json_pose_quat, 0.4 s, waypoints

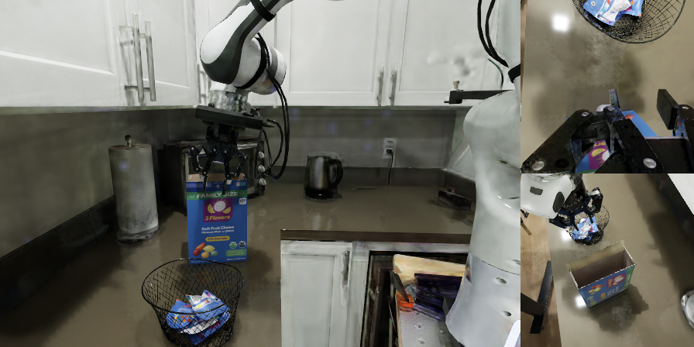R 551 -58 255, 9 21 -97, 87 46 18, 41. Camera 204 519 447, 36 -90 -23, -93 -37 0
{"arm": {"position": [0.551, -0.058, 0.255], "rotation": [0.015, -0.509, -0.853, -0.114], "gripper": 0.041}}

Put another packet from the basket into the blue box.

{"arm": {"position": [0.514, -0.014, 0.214], "rotation": [0.013, -0.151, -0.988, -0.027], "gripper": 0.072}}
